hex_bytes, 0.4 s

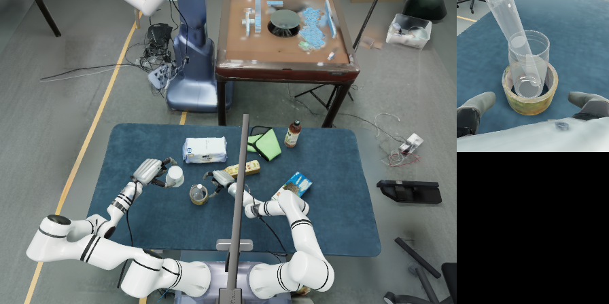R -105 1255 534, -77 58 -26, -34 -3 94, 88, tips -6 76 141, -10 151 145, -19 82 91, -37 86 78, -52 84 64. L -225 982 471, 75 66 10, 3 -19 98, 60, tips -34 83 131, -33 133 157, -7 83 92, 3 93 75, 22 93 73. Camera 1331, 0 86 51, 100 0 0

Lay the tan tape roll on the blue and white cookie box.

7897F786783C80881116D80080080080280C7FF800800800800800800800800800800800800800800800651800800800800800800800800800800800800800800800
